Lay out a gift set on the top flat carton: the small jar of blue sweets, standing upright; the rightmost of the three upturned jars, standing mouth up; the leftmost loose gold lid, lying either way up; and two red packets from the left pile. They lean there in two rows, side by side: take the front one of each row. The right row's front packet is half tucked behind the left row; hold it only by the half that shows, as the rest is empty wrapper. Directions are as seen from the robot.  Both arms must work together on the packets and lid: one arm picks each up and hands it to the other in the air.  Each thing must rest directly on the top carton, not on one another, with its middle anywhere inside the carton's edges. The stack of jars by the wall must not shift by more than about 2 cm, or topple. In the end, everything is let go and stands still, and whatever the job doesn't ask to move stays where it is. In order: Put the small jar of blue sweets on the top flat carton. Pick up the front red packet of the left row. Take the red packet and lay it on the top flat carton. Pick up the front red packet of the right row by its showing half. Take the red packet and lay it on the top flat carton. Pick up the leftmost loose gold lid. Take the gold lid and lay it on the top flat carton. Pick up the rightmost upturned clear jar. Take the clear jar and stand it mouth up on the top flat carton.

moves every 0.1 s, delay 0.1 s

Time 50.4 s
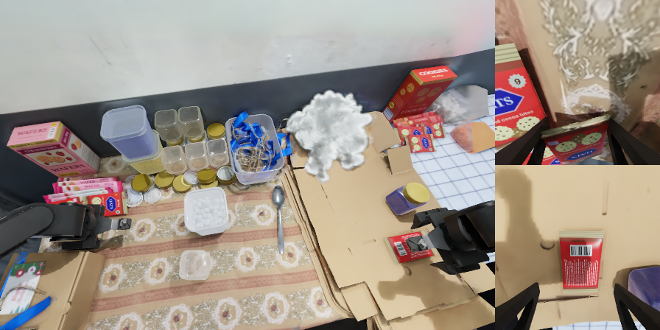C560 R605638275499600500483500598078e645544232 L396656289473595515507518402060e376559235

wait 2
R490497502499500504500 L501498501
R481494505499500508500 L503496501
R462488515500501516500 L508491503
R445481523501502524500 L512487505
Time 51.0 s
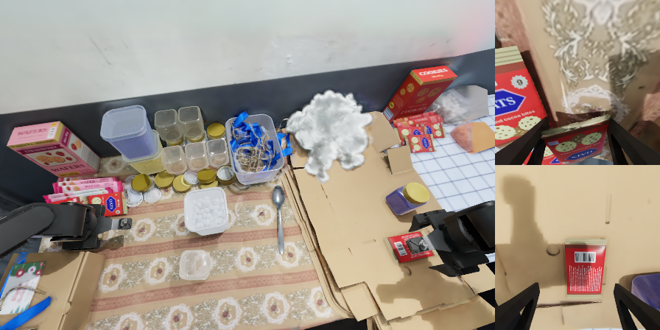C560 R599636274488599494484504599078e645545233 L397655289472595514507517402060e376559235

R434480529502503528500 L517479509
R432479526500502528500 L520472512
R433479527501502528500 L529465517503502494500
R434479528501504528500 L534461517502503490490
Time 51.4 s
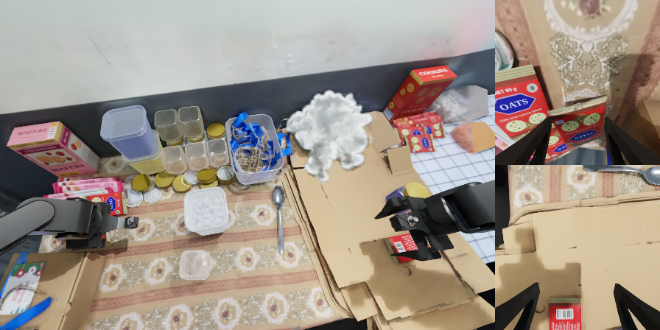C560 R571627281448585494486499599078e641554236 L407648288476596512507514401055e376559235

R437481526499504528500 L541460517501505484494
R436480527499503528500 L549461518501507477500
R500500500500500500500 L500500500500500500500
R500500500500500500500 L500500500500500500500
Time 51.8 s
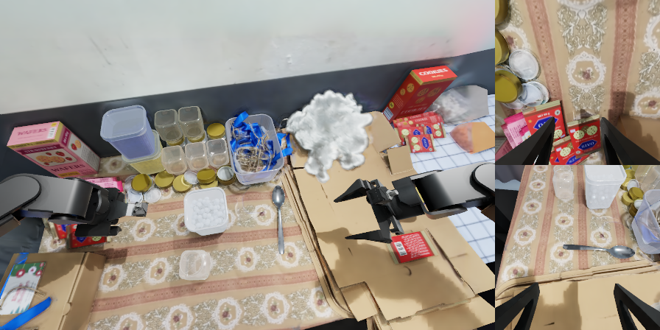C560 R551621286426567494489498599078e636564239 L419637293492599515503515401048e375557237

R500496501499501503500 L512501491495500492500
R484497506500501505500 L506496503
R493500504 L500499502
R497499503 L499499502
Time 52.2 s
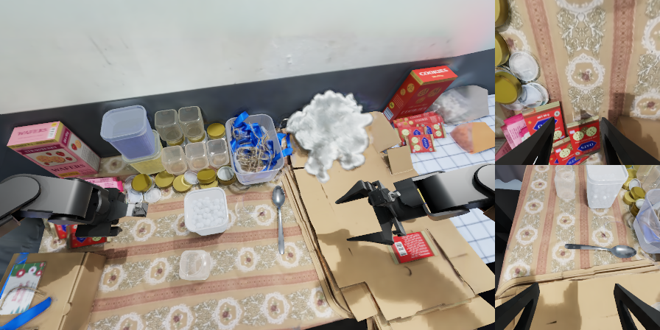C560 R552620285425566493490499599078e636564239 L422637290499600509504509401048e375557237

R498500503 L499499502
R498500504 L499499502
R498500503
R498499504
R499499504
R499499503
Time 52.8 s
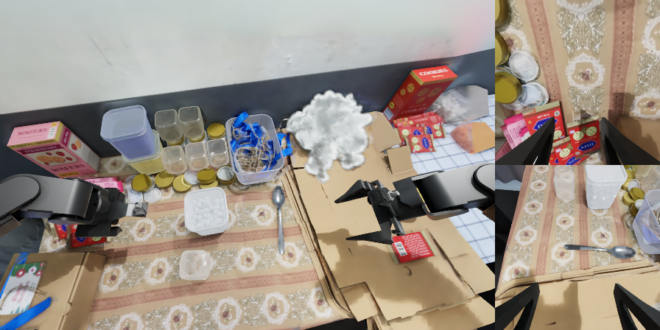C560 R552620286425565493490499600078e636564239 L422637290499600509504509401048e375557237

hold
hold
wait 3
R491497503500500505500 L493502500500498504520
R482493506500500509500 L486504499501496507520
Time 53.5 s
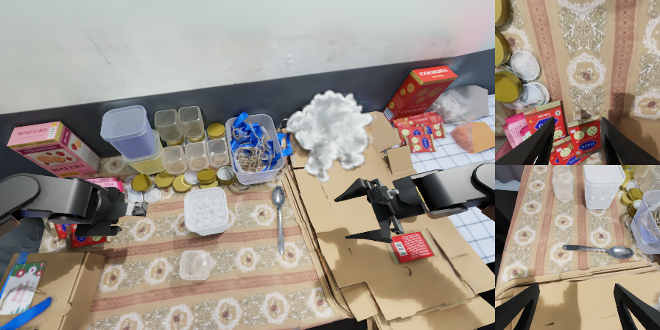C560 R551619286423563494491499600078e634566240 L421637291496599510505510401057e375557236

R463488513499501516500 L473510497501493513511
R450482518499502522500 L461515491500489519500
R440479521498503526500 L462520489499489518500
R439479521498503527500 L467522489499491516500
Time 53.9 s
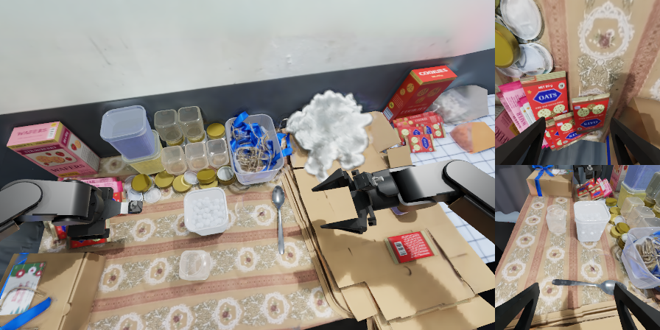C560 R532613292408538494493498600078e625577244 L406640291471595513514517403067e375558235

R442480522498503527500 L482521491499494509500
R446483521498503524500 L495520490497497503500
R462488517498503517500 L499513491497499501500
R476493512499502511500 L502509492
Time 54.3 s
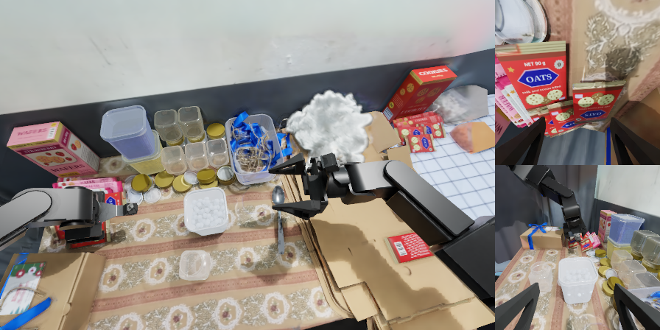C560 R508604299400502496496500600078e611590249 L400644291461591511519520404067e376560235

R492498507500502504500 L503506492
R501501505 L503506492
R502499502 L503506492
R502500501 L502506493
